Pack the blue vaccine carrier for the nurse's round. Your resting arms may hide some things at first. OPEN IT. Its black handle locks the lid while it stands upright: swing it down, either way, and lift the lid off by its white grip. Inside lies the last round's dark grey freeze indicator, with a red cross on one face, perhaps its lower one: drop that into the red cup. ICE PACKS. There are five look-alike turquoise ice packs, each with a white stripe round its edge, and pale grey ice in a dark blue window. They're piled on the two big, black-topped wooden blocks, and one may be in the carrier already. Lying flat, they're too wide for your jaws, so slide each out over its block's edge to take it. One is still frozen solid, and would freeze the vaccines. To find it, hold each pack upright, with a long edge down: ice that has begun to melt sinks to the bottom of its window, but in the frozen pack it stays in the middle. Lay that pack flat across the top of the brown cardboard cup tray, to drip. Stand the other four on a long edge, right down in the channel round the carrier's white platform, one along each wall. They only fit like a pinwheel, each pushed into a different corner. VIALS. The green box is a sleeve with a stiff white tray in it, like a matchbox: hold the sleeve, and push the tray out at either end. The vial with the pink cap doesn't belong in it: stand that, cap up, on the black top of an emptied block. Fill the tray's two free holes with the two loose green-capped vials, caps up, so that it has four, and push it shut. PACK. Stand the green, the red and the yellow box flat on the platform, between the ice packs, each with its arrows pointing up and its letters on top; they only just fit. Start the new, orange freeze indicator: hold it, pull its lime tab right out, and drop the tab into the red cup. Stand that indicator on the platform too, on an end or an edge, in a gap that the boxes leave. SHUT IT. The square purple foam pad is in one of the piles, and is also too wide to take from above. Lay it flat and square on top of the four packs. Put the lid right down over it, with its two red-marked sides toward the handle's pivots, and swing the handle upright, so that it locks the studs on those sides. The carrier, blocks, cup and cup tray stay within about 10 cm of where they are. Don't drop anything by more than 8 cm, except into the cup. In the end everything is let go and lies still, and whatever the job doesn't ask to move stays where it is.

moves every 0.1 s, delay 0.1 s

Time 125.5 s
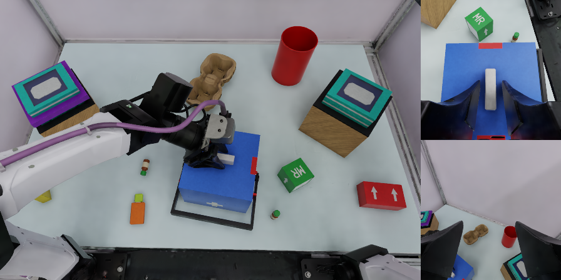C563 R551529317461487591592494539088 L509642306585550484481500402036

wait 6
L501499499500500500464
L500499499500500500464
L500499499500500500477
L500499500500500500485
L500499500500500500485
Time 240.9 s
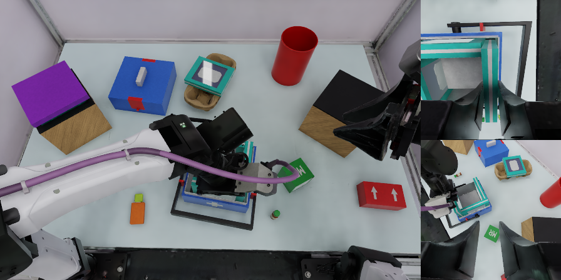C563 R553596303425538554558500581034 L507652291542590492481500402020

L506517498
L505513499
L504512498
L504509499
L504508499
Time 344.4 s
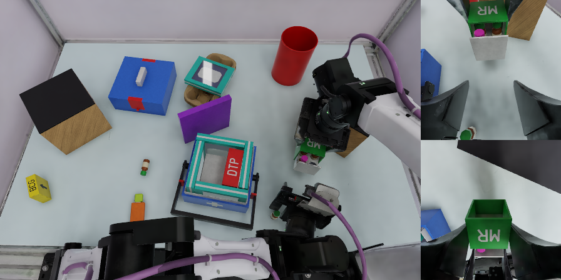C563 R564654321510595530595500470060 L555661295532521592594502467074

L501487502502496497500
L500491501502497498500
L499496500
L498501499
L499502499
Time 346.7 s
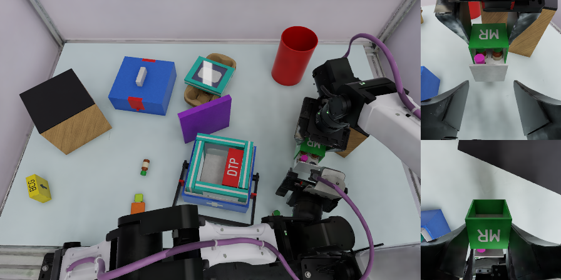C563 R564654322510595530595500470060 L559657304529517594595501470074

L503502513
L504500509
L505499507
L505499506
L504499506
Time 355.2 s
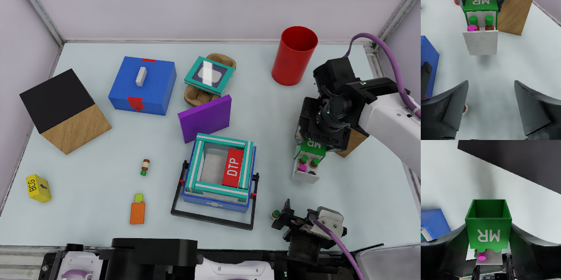C563 R564653321510595530595500470060 L556660284532518593595499468076

L494489516
L495493513
L497499507
L499504500501501503500
L500505497501502502500
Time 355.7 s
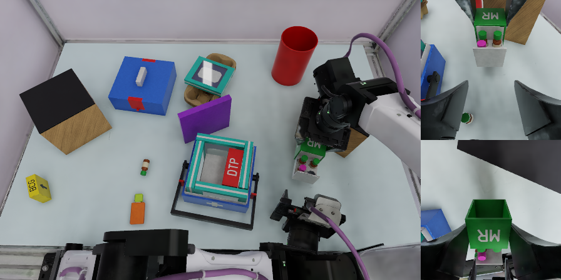C563 R564653321510595530595500470060 L554656289529517594596499471076

L502504497
L503502497
L504500497
L504501497
L503502497
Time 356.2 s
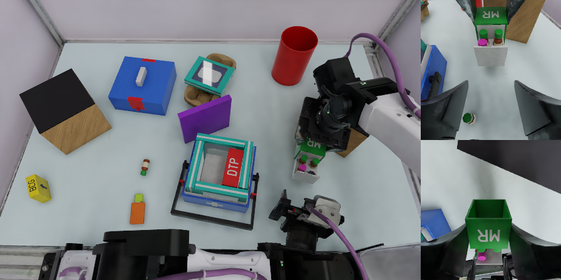C563 R564653322510595530595500470060 L554657289529516594595500470076

L502503497
L501503498
L501503499
L501503499
L501503500
L501503500
L501503500
L501503499
L500503499
L500503500
L500503500
L500502500
L500502500
L500502500
L492493502499502503500
L485484505499504505500
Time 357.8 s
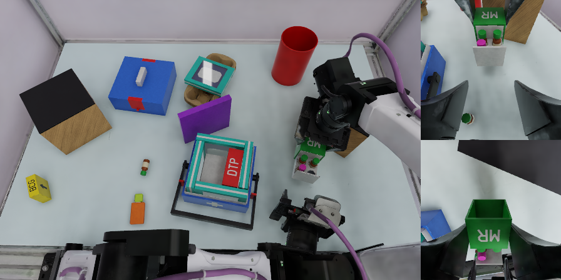C563 R564654322510595530595500469060 L554657289530516594595499470076

L468464506498507506500
L455438507498510505500
R500499500500498501490 L446415511497511502500
R500499499501497501490 L443407514497512500500
R506498488499489501490 L437420514497513502500
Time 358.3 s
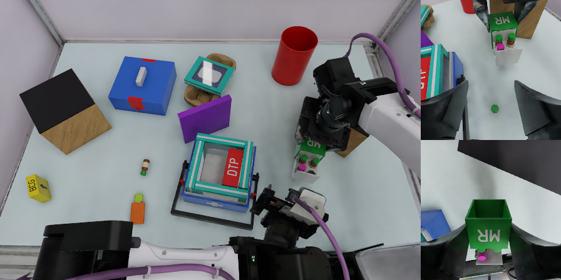C563 R564654322510595531595500470060 L541644289538522590592504460076

R512498475498482501490 L432439511497515507500
R523494458498472501490 L428454509497517511500
R532487448500464502490 L427458508496518511500
R535484444502460502490 L426456506496520510500
R536486442502458502490 L427453504496521508500
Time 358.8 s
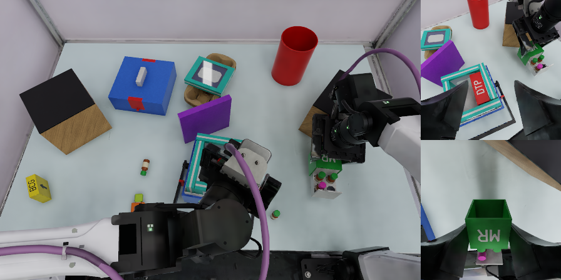C563 R573654310504595530599499490060 L515616295552526582584501446076

R531498452502463501490 L426461499496524508500
R526509463502468500490 L427468495496527509500
R513524479501478501490 L429472491497530508500
R503532492501485502490 L431472487498533507500
R495534501502491503490 L433481488498533506500
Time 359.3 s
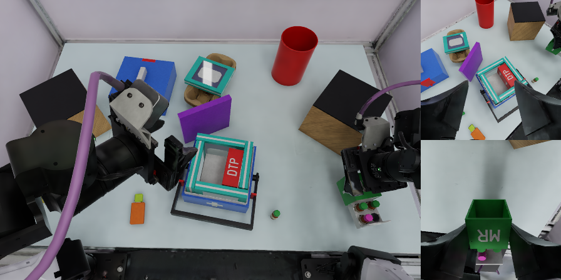C563 R587656294498595531598497518060 L483598301564531570574500432076

R494531507503494503490 L436488490499532505500
R494523509504496503490 L444499492499528504500
R495517508504497503490 L448502494500525502500
R494510507504497503490 L465504496500520501500
R494507505503497504490 L484504494501517499500
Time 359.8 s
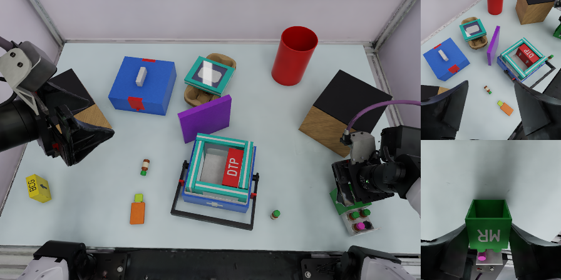C563 R587668292496596529598497522060 L451595308568539562567501426076

R494504504502497504490 L502500489503515498500
R493502503501497504490 L505492487505510498500
R493501502501497504490 L505489490506507498500
R493501501501497504490 L505489493505505498500
R494501501501497504490 L504489494505504498500
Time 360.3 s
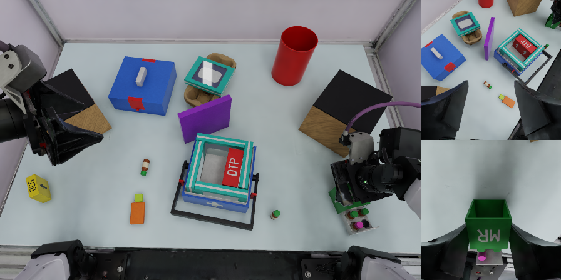C563 R587669293496595530598497522060 L448599308574541553559498419076

R493501501501497504490 L504490495505503498500
R494501501500498503490 L503491495504503499500
R495501500 L502493496503502499500
R497501500 L501496499
R498501500
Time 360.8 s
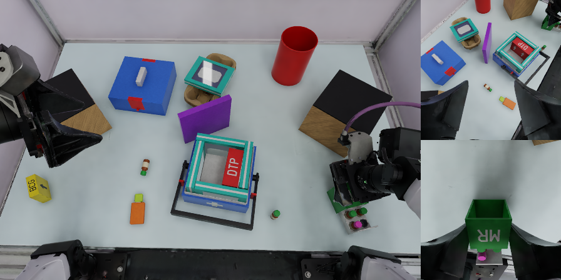C563 R586669293494595531597499524060 L450596306577538552556500417076

R498501500
R498501500 L499502501
R498501500 L499502501
R498501500 L499502501
R498501500 L500502501
R498501500 L500502501
R498501500
R498501500
R498501500 L500502501
R498501500500500501519
R498501500500500501519
R498501500500500501518
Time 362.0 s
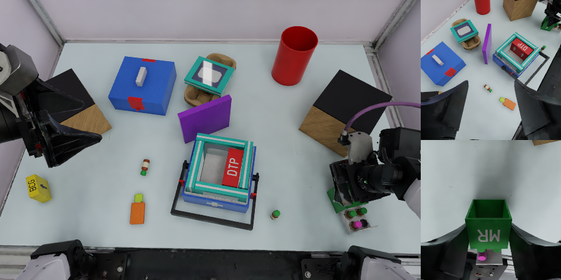C563 R586669294492595531597500524076 L450596306577537552556500417076

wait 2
R502499499
R502499499
R502496500
R502493501
R502485499
R501478497499500499500
R501467497
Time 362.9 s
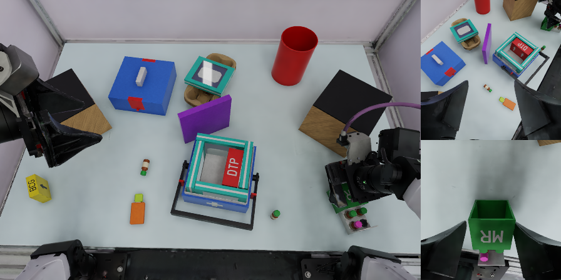C563 R585669293491595530597501525078 L450596306577537552556500417076

R502459499
R502455499
R501456498500500499500
R501466497
R501476497
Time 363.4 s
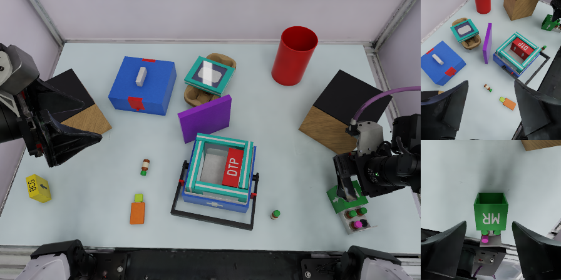C563 R585657294492594532597500525078 L449596306577538552556500417076

R501486496
R501490497
R502490500
R502490501
R502490502
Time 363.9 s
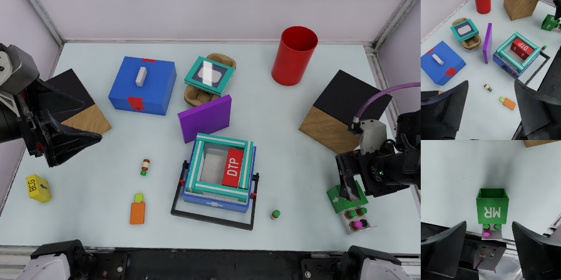C563 R585654293491595530597501525078 L449596306577538552556500417076

R502491502
R502495501
R502498499
hold
hold
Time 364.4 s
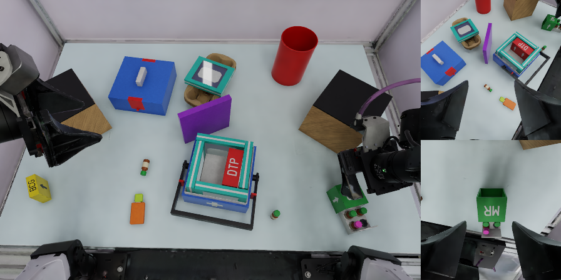C563 R585652293491595531597501525078 L449596306577538552556500417076

hold
hold
hold
R500500489502506501460
R499500476503513503460
R501501457507524503460
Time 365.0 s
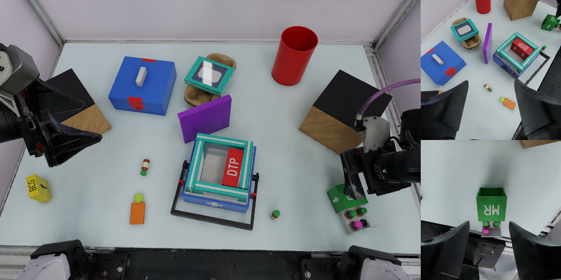C563 R585651293492594532597500523053 L449596306577538552556500417076

R503507440509532505484
R504518449508528504489
R504525467506519503500
R498531486501508504500
R496535495497503505500
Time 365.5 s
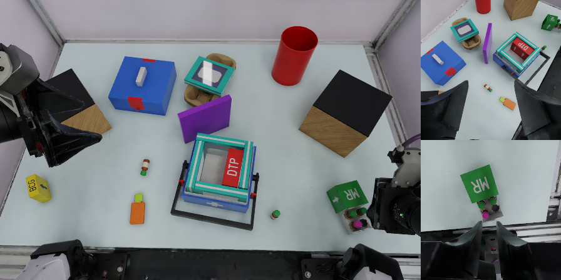C563 R589650277508587549600495492025 L449596306577538552556500417076

R496528499498501504500
R496523501499500504500
R497517502500500503500
R497513503500500503500
R497511503501501503500
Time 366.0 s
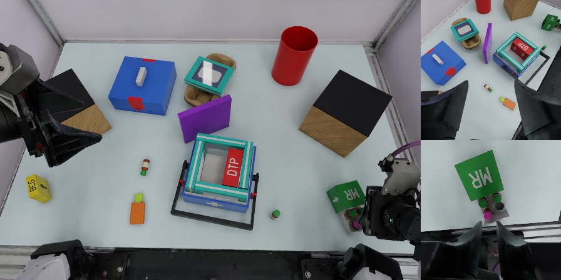C563 R589658275506589545600498491025 L449596306577538552556500417076

R497509504501501503500
R497510503
R497510503500500503500
R497508502
R498504502
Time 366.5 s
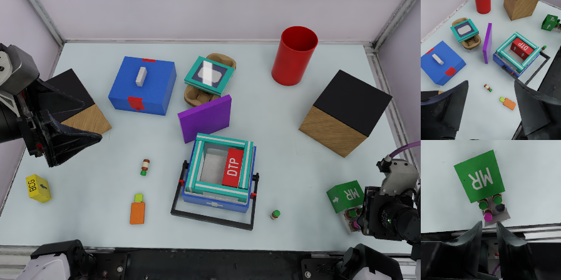C563 R588659276505589545600499491025 L449596306577538552556500417076

R499502502
hold
hold
hold
hold
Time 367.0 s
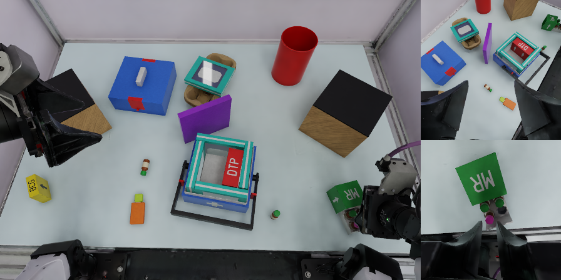C563 R588660276504589546600500491025 L449596306577538552556500417076

hold
R500502500501501500500
R501503501501501499500
R501505502
R501505503
R501505503
R502505502
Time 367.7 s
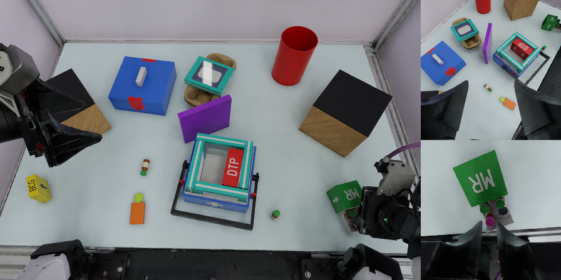C563 R588663276504589545599501489025 L449596306577538552556500417076

R502505502502500498500
R502505502502499498500
R501505500
R500505499500499499500
R500502500
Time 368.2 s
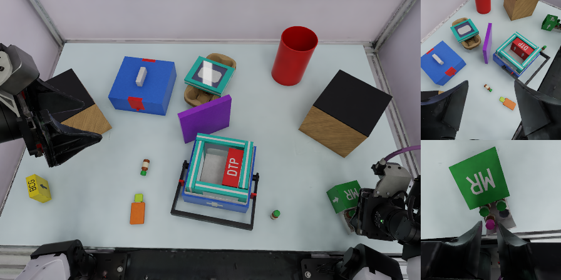C563 R588665276504589546599501489025 L449596306577538552556500417076

hold
hold
hold
hold
R501500500500499499476
R501500500500499499476
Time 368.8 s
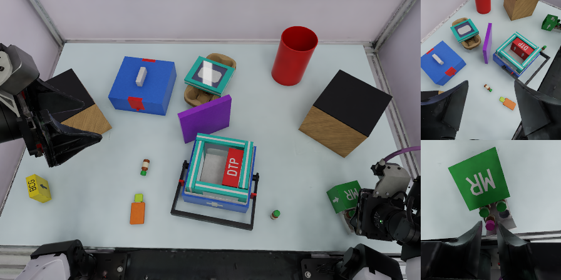C563 R588665276504589546599501489020 L449596306577538552556500417076

R501500499500500499485
R501500499500500499486
R501500499500500499486
hold
hold
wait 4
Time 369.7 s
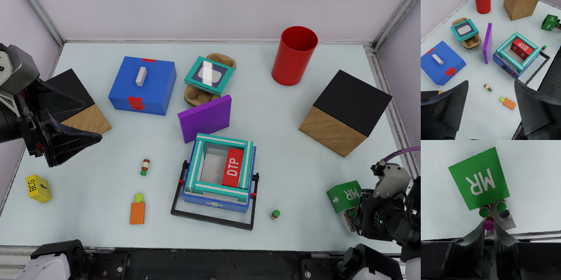C563 R588665276504589546599501489015 L449596306577538552556500417076

hold
R499494499
R499488499
R499483499
R499479498499500501490
R499471498
R498466498498500501490
R499456499
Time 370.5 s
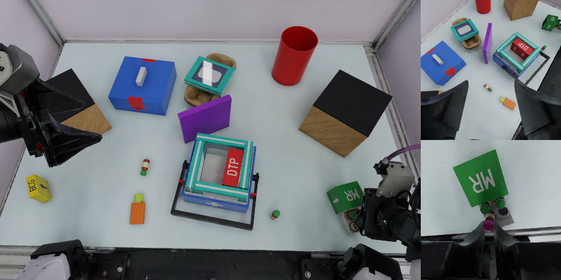C563 R588661276504589546599501489015 L449596306577538552556500417076

R500449500498501500490
R505439515500502500490
R508433529501503500490
R512435551502503500490
R515438567503504500490
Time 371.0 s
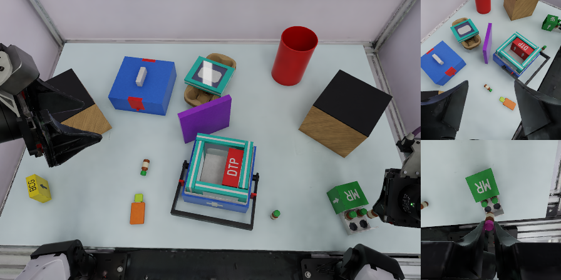C563 R590638283506588546600499490015 L449596306577538552556500417076

R513449577503505500490
R511454583505505500490
R506463589506505500490
R502467591507505500490
R497476592507505500490
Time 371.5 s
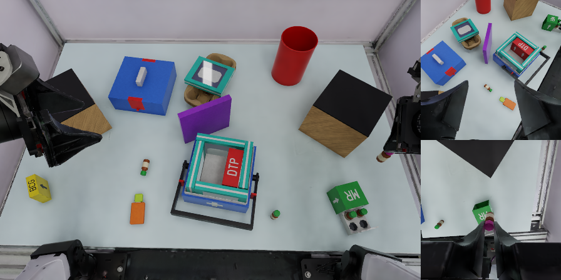C563 R594626310504590543600500491015 L449596306577538552556500417076

R493484591507505500490
R491491579506505500490
R489493568506504500490
R492495546505504500490
R494495530503503500490
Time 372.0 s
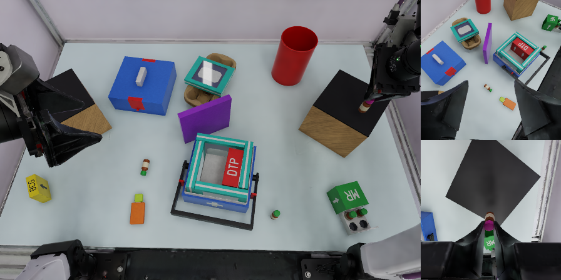C563 R591625340504590544600500490015 L449596306577538552556500417076

R497494516503503500490
R499491511504502500490
R499491507503502500490
R499490507503502500490
R499490507503502500490
R499490507503502500490
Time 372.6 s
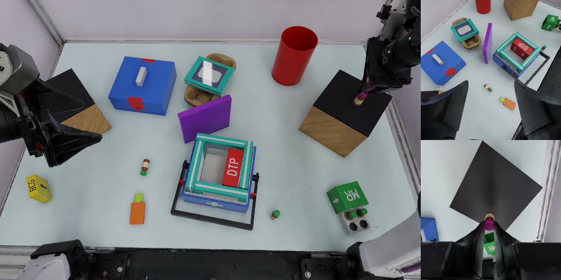C563 R590626344505590544599500489015 L449596306577538552556500417076

R499493505503502500490
R499497503
hold
hold
hold
